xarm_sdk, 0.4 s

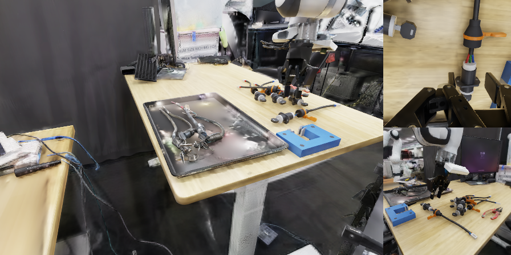R 499 -181 84, -13 20 -97, -95 25 18, 44. Camera 206 534 346, 66 -58 -48, -67 -74 -3
arm.set_servo_cartesian([498.5, -181.4, 84.2, 169.6, 9.4, -106.3])
arm.set_gripper_position(422)

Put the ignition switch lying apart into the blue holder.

arm.set_servo_cartesian([482.4, -162.4, 71.2, 177.5, 11.2, -106.2])
arm.set_gripper_position(425)
